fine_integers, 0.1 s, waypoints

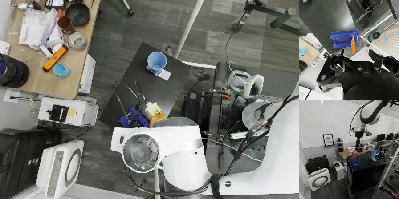R 517 202 243, 0 2 -100, -74 67 1, 88. Camera 513 133 906, 3 -12 -99, -98 -21 0
51723,20231,24258,-12629,28651,270,8760

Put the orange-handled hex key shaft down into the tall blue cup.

53158,21159,22858,-13619,28175,-124,8759
